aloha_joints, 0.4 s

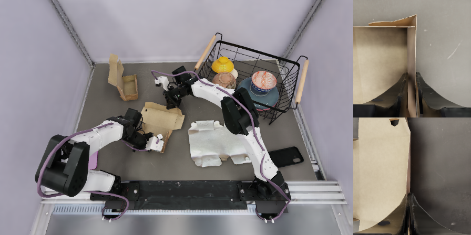R joints 36 140 114 -29 -35 -21, 404 97 38, 1 74 -68, 93 -26 -27, 2. L joints -19 81 35 -39 35 85, 181 173 29, -11 -57 -81, -97 25 -4, 12. Camera -109 19 850, 48 3 -87, 0 -100 -4
[-0.326, 1.407, 0.619, -0.674, 0.619, 1.480, 0.13, 0.628, 2.451, 1.982, -0.513, -0.615, -0.370, 0.02]

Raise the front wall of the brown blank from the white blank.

[-0.330, 1.417, 0.624, -0.663, 0.616, 1.485, 0.01, 0.628, 2.450, 1.982, -0.513, -0.615, -0.370, 0.00]
